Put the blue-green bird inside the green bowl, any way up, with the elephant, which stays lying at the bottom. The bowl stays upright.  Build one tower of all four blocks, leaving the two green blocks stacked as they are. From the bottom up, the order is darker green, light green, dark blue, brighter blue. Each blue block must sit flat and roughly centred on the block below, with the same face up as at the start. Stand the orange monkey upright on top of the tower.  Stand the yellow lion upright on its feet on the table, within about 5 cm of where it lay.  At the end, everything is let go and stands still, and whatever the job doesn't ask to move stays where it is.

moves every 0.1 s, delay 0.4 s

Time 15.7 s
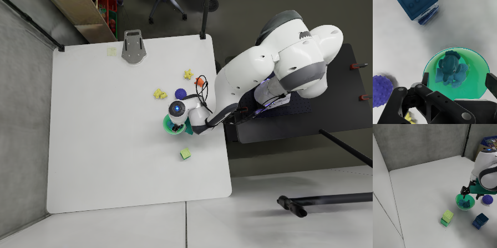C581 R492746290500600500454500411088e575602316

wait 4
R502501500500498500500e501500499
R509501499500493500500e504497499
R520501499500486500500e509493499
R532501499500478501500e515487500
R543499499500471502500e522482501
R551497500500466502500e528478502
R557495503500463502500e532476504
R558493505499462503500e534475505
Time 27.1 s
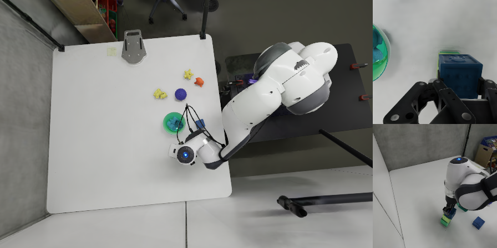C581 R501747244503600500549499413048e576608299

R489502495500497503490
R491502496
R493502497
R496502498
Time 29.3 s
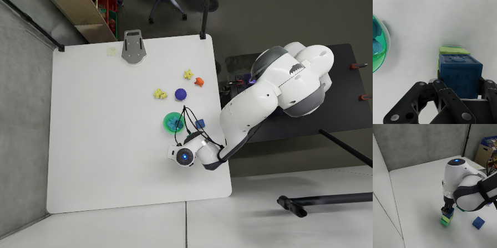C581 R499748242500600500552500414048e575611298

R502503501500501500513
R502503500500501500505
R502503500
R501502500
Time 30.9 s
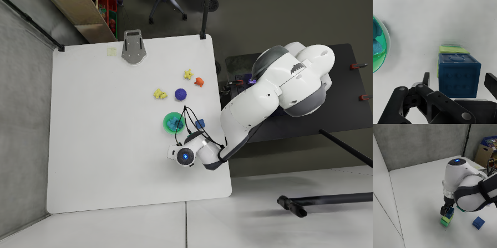C581 R498744242498600499551500414087e577608299

R518468523500499497500
R515484515500498497500
R512494509500498496500
R510497506500498496500
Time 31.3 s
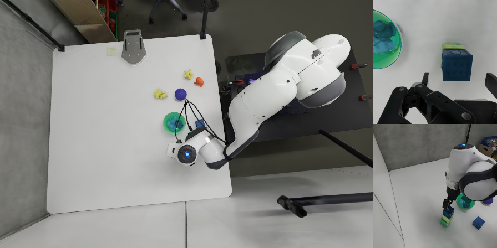C581 R499729247497600500550501413087e582601303

R507497505500498497500
R505495504499498497500
R504495502
R503495501
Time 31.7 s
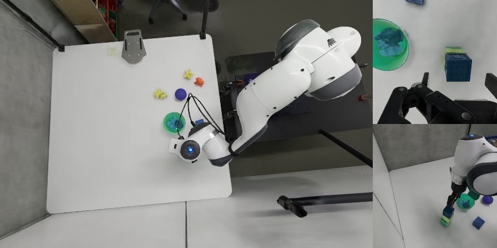C581 R502726250498600501550502413087e586597306

R502497500
R502499499
hold
hold
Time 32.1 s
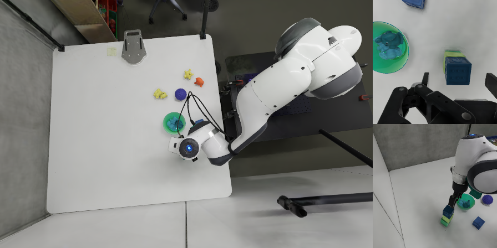C581 R503725251500600500551500414087e586596307

hold
hold
R498501500
hold
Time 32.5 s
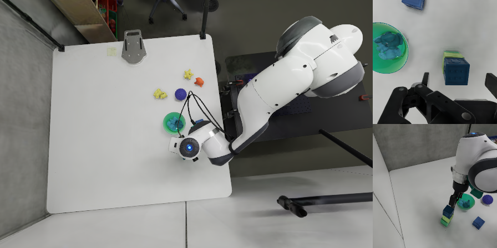C581 R504724251501600500551499414087e587596307

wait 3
R500507504500501501500e498501499
R503524519500504500500e496502501
R510546540500507500500e492504504
R518567563500511501500e487506507
R529579580500514501500e484507510
R540580588500516502500e483508511
R547569584500516502500e485507511
R547552571500514502500e489505510
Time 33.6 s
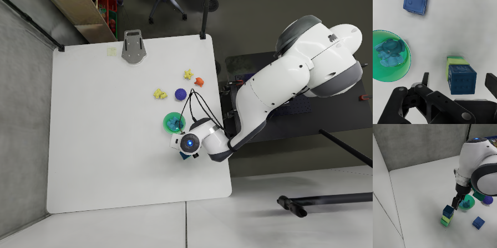C581 R506733259502600500547499412087e585596309

R536532548500511502500e494502506
R520514524499507502500e499500503
R507503507499504503500
R499499499499502503500
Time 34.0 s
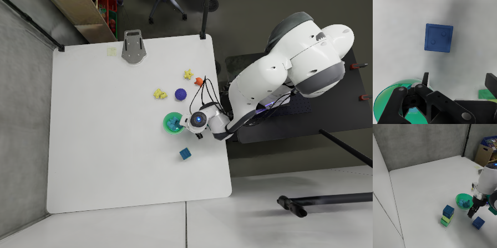C581 R520757286502600500534500406087e580598312

R497498497
R498498497
R498498498
R499498498
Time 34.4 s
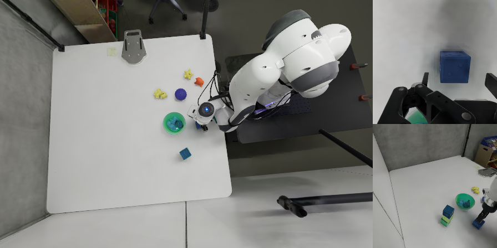C581 R525761293502600500528499404087e579599313

hold
hold
hold
hold
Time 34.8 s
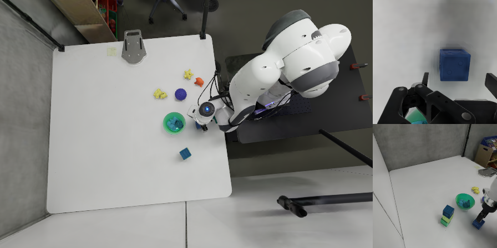C581 R525761292500600499528499404087e579599313

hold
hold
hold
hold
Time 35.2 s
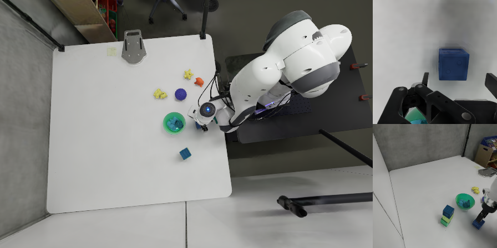C581 R525760292500600499528499404087e579599313

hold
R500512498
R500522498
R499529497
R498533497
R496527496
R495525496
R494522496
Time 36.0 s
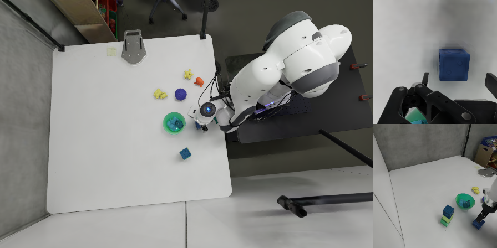C581 R525762292500600500528500404087e578600312

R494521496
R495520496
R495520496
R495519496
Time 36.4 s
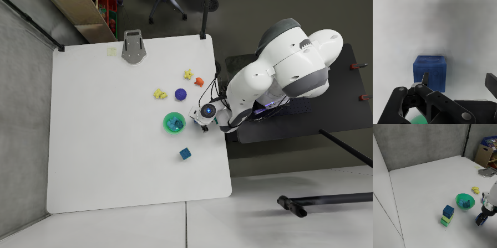C581 R526768292500600500528500404087e575604311

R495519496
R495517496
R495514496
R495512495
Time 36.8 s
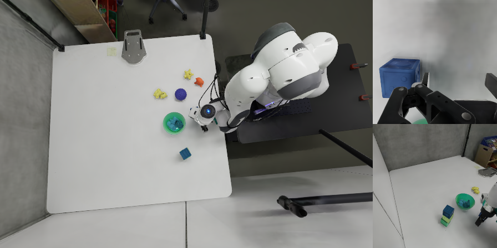C581 R526771293500600500528500404087e573606310

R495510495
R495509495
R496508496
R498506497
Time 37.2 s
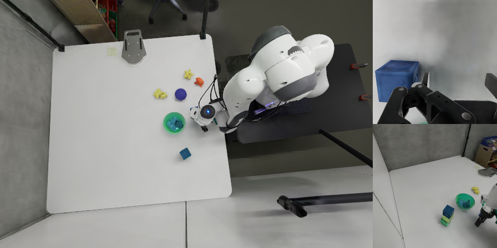C581 R526773293500600500528500404087e571608309

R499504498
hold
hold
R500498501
